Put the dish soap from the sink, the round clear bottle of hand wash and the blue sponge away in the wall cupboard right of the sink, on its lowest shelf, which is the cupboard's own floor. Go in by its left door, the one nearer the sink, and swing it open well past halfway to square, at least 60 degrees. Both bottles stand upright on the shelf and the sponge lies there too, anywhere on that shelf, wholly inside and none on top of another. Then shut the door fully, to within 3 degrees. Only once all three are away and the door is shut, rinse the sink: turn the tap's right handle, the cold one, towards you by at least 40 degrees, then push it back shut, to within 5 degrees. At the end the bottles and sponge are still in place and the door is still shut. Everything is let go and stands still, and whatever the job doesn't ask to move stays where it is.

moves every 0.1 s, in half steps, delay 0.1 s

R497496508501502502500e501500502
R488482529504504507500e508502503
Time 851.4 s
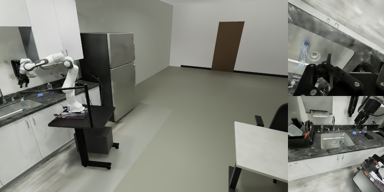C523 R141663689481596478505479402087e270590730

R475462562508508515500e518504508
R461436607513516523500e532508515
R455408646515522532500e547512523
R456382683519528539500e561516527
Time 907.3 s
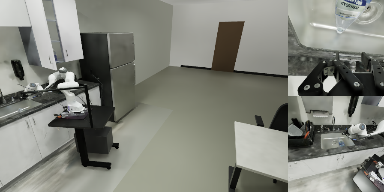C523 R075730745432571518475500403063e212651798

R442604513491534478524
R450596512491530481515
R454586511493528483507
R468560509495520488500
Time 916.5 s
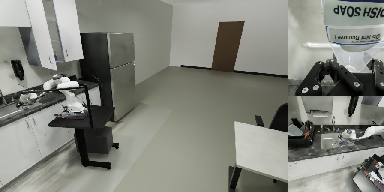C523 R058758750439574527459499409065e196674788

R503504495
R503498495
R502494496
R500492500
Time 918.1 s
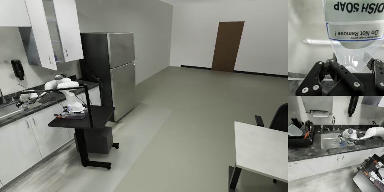C523 R061750747436572526463500407065e200674792

R554442482498488504490e531406523
R557448479498488504490e534416521
R555454478498488504490
R554456476497488503490
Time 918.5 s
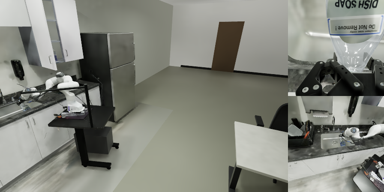C523 R067742744433570523469501405064e203665795

R553460475495488504490
R548458473495488504490
R545462476494490505490
R540462478495490507490
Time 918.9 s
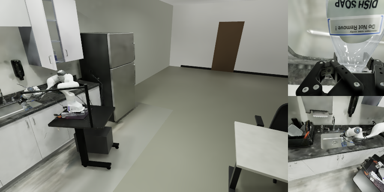C523 R075737741430569519475502403063e209659798

R526470485495492512490
R515474490497492518490
R506480492497494521490
R503486495497494521490
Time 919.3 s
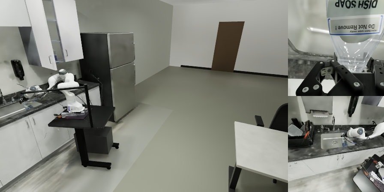C523 R079733740425564518479503402063e213656801

R502490493496494520490
R500492494496494517490
R499494496495496512490
R498496494492496507490
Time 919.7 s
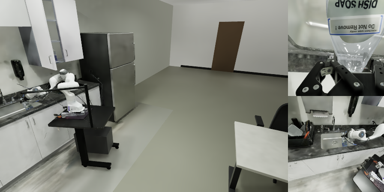C523 R080731740420557518480503402063e215656802

R496498493493498504490
R495498494493498504490
R495498494493498504490
R495500497494498502490
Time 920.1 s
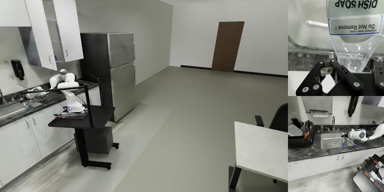C523 R080731739419556516481501402063e215656802

R496502501
R494502502
R494500502
R493500501
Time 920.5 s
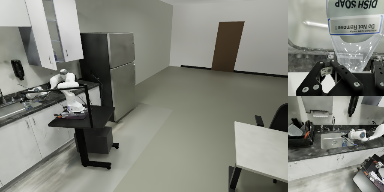C523 R080731739419556515482499402063e216657802

R494500500
hold
hold
R497500497
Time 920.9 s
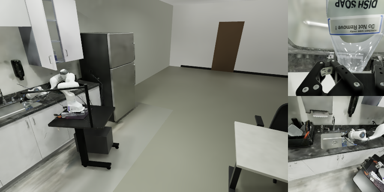C523 R079731739418556515481499402063e216657802

R499500496
R497500497
hold
hold
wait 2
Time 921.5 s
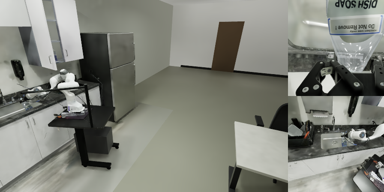C523 R079731739418556515482499402063e215656802

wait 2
R501484504501500502490
R500466506501498504490
R499434511501496510490
R499404517502496514490
R505384527503496516490e550448512
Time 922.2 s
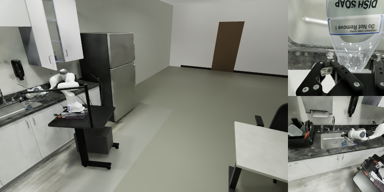C523 R077725739416553514483499402063e217654802

R515378535505496517490e560442514
R530378546505498517490
R540380555506500516490
R555386571506504516490
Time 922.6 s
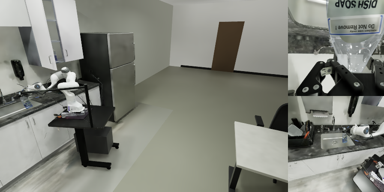C523 R077707745412545514484499401063e224648804

R566392583505508514490
R580402597503512513490
R591410609503516513490
R600420617502520511490
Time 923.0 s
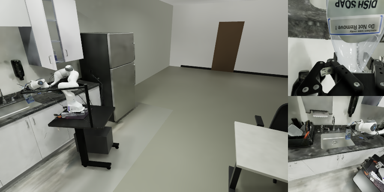C523 R084692758409538519479500402063e239642806

R606424620502520511490
R610430622502520511490
R613432625502520511490
R617436626504522510490
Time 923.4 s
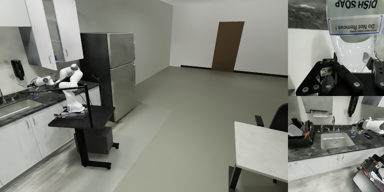C523 R096683775410533528471500404063e256638806

R618438628504522510490
R622442627505522512490
R624444628505520512490
R627448628505520512490
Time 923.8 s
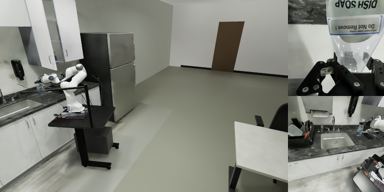C523 R114676798413529540458500409063e279637801

R629448629505520512490e648562450
R629444629508520512490e641574448
R628440627508518512490
R624424623508518515490
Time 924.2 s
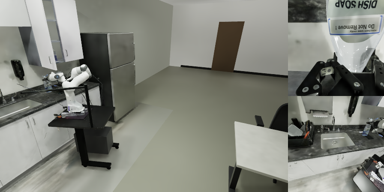C523 R131672820417527550448500414063e297639793

R623410621509518516490
R612384615512518516490e590566445
R603366611512518516490e574554451
R589344598512518516490
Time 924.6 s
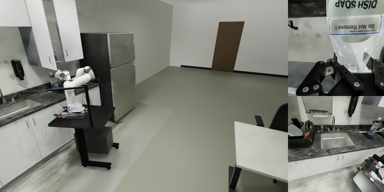C523 R148662838422520559440500420063e309643785

R578330586510516515490
R562316568510514515490
R553308554511514512490
R541306541512512511490
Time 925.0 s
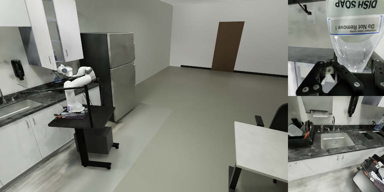C523 R157638849426512566434498425063e313641780

R536306535512512508490e494460481
R532308533511514506490
R532308536511514506490
R529308539511516506490
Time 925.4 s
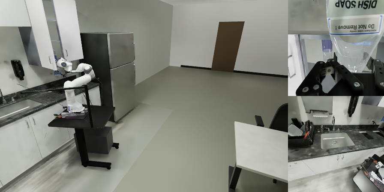C523 R160610852428505569431498428063e311635778

R529308541511518506490
R524314543510518505490
R523320544510516505490e457462514
R511346552508514503490e449468527
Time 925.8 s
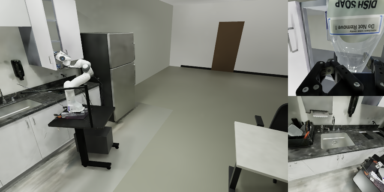C523 R162583856432498573427499432063e306627777

R500370561507512502490
R487414570503508500490
R478446575
R487472564
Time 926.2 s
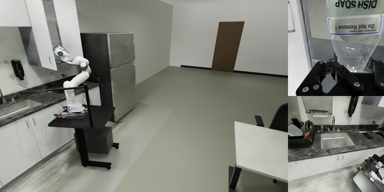C523 R158569861434494575425499434063e299623780

R501484550
R516486534
R525486529
R528488526
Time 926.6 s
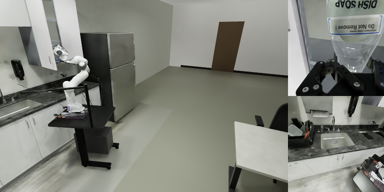C523 R155568865434495575425499434063e295622783

R523492520
R516498512
R510504505
R506506500
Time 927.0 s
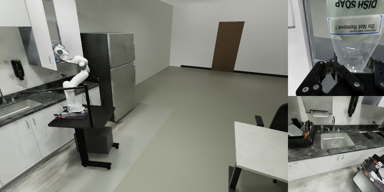C523 R157566867436495576424500436063e295622783

R504506499
R503504497
R502504496
R500504494
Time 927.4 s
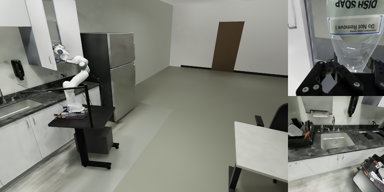C523 R158566868436495577423500436063e295622783

R499504493
R499504493
R500502494
hold
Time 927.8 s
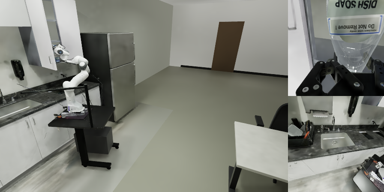C523 R158567868435496576424500435063e295623784

hold
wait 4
R488500511
R475500520502500499490
R449502539503500497490
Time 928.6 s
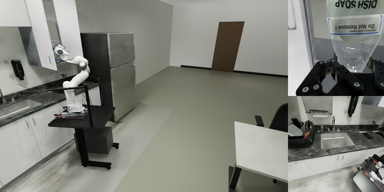C523 R158567867436496576424500435063e294623785

R426500558503500495490
R408494574505500496490
R399486581507500496490
R400480586509500498490
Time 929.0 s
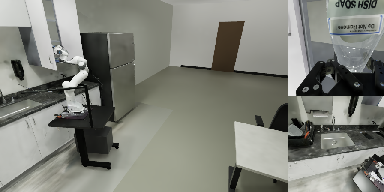C523 R149571875435499576424501435063e286623789

R407476588508500501490
R421472583510500502490
R430472578510500502490
R445476562511500504490
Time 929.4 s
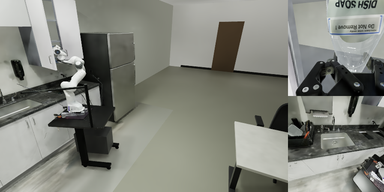C523 R137574887435501576424502435063e273624796

R454484551511500504490
R470492532511500504490
R479498521510498502490
R486504512507498502490
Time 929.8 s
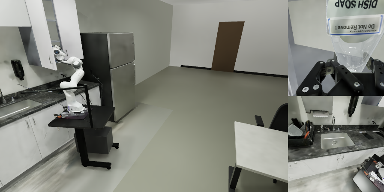C523 R133574892436499577423503436063e266626799

R488510511505498503490
R489510509
R489510509
R489512509
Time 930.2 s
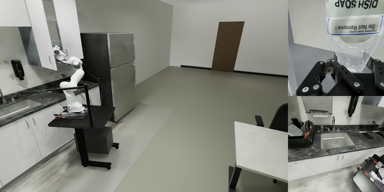C523 R133574892436498576423503436063e266626799

R489512509
R489512509
R489512509
R489512509
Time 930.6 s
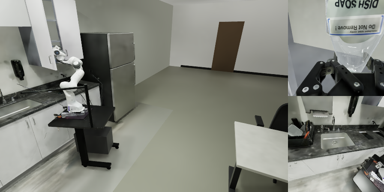C523 R132574892435496576424503435063e266626799

R491512508
R491512508
R491512508
R500510494
R508508482
R508508482500500497525
